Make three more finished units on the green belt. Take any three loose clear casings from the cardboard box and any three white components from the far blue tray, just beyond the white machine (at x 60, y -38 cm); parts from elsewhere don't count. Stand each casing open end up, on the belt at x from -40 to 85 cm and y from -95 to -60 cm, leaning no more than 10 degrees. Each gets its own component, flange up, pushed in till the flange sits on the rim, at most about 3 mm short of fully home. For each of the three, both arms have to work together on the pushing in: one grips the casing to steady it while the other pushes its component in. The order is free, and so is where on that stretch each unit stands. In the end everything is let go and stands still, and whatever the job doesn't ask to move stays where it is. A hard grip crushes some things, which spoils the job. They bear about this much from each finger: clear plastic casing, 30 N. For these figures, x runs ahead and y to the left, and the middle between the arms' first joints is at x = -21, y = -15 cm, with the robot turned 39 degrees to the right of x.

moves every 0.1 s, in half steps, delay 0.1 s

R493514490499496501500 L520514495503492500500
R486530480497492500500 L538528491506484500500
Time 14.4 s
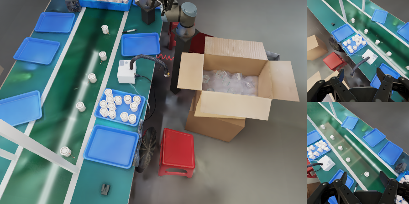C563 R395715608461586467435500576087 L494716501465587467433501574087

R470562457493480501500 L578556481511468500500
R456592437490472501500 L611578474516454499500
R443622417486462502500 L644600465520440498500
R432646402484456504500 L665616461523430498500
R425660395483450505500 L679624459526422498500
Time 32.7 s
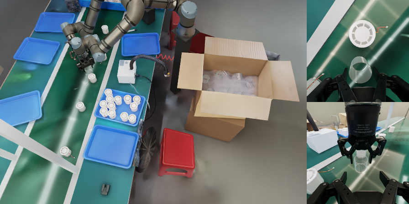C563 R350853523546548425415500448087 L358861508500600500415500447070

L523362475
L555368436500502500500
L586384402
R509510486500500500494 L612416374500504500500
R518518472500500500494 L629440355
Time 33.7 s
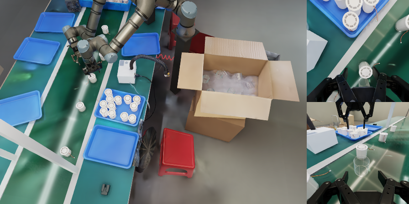C563 R353857517546548425415500448081 L383839479500600500414500449070

R540544437 L640532342
R535538444 L619532367
R531534451 L599530389
R521522467 L570524425
R513514479 L545518454
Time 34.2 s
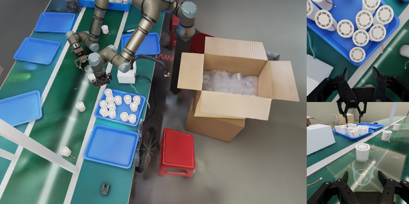C563 R359863508546548425415500448081 L403844455500600500413500451070

R507508487 L525512477
R503504494 L513506488
R502502496 L507504496
L504502499
hold
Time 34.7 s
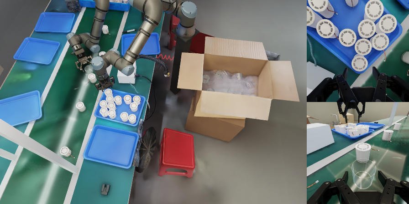C563 R360864506546548425415500448081 L406845452500600500413500451070

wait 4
L497514500
L499530499
L496548498
L496558498
L494556497
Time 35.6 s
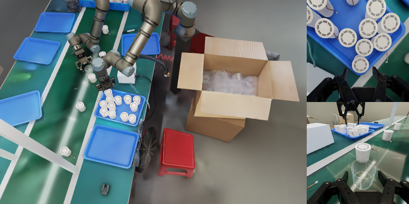C563 R360864506546548425415500448081 L407848452500600500413500451070

L494552497
L496538498
L496524498
R500500500500500500475 L499514499500500500476
R500500500500500500475 L499506499500500500476
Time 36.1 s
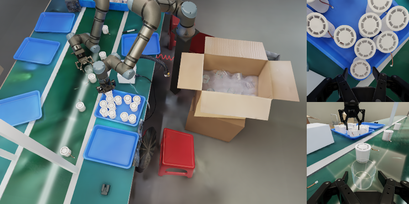C563 R360864506546548425415500448081 L406855452500600500413500451070

R500500500500500500475 L499502499500500500476
hold
R500500500500500500490 L499500499500500500486
L499500499500500500490
L500484500500500500490
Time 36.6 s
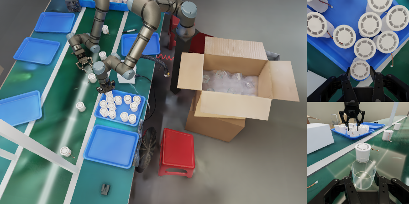C563 R360864506546548425415500448057 L406856452500600500413500451056

L500466500500500500490
L500436500
L500408500
L500398500
L500394500
L501418501
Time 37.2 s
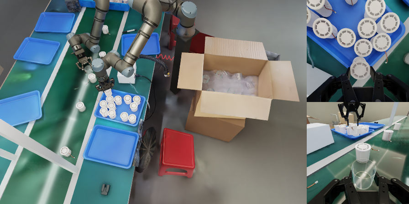C563 R360864506546548425415500448057 L406847452500600500413500451056

L500444500
L500464500
L500480500
L500488500
L500492500
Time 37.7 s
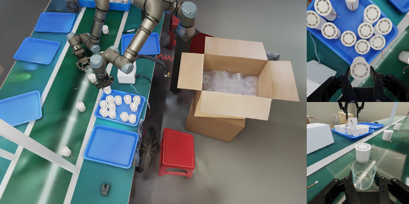C563 R360864506546548425415500448057 L406839452500600500413500451056

L500494500
hold
hold
hold
hold
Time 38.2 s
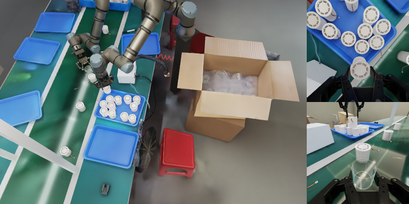C563 R360864506546548425415500448057 L406838452500600500413500451056

hold
L481490521
L464478540
L432466579
L404456608
L382460634499498499490
L368468651
L360480661
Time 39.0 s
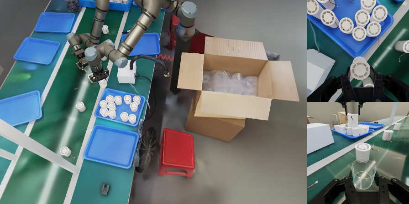C563 R360864506546548425415500448057 L396834464500600500413500450056

L356490668500496500490
L354502672
L353508673
L359518668
L363528661500498500490
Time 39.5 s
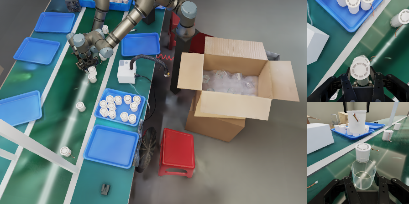C563 R360864506546548425415500448057 L374832489500600500414500449056

L394546626
L421562594
L453554558
L474542533
L484526515
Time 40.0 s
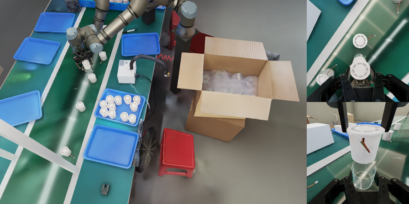C563 R360864506546548425415500448057 L359838507501600500414501448056

L493514507
L494508503
L497504500
hold
hold
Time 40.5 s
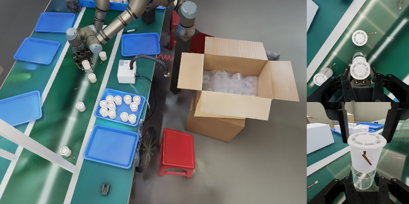C563 R360864506546548425415500448057 L358840508501600500414501448056

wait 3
L501504501
L503508500
L503514500
L504520502
L504524502
L504526502
L503530500
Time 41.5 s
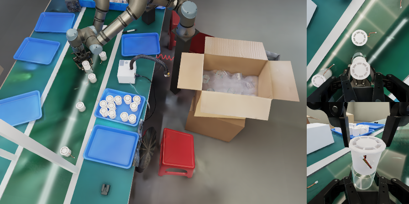C563 R360864506546548425415500448057 L358843508500600500414500448056

L503532500
L501534501
L503534500
L503534500
L503534500
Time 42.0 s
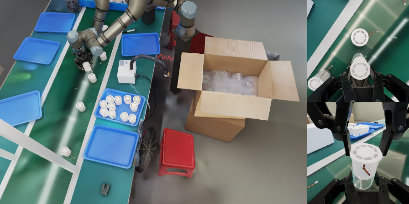C563 R360864506546548425415500448057 L358847508500600500414500448056

L503534500
L503536500
L503536500
L501536501
L501532501
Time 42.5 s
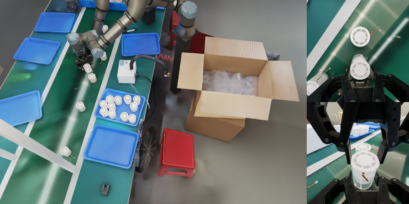C563 R360864506546548425415500448057 L358852508500600500414500448056

L501530501
L500524500
L500518500
L500514500
L500512500
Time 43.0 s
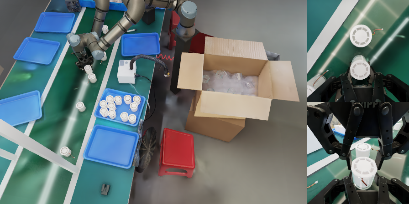C563 R360864506546548425415500448057 L358856508500600500414500448056

L500508500
L500506500
L500504500
L500504500
L500500500
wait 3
R501500501500500500525 L500500500500500500531
R501498501500500500525 L500500500500500500531
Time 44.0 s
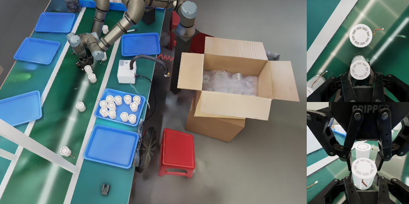C563 R360864506546548425415500448057 L358857508500600500414500448056

R501498501500500500525 L500500500500500500531
R500500500501500499525 L500500500500500500531
R488484517500500500511 L500470500500500500525
R477468536 L500442500500500500510
R462448559 L514392500
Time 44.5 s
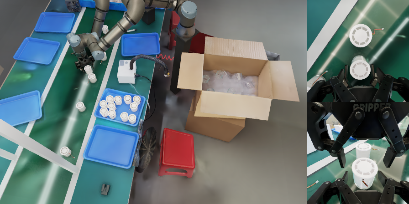C563 R360864507546549426415500448081 L358856508500600500414500448087

R453432575 L525348501
R451424591500504500500 L569334503500498500500
R451420602500508500500 L607332503
R462428617500516500500 L648350502500494500500
R472436627500524500500 L678368504500494500500
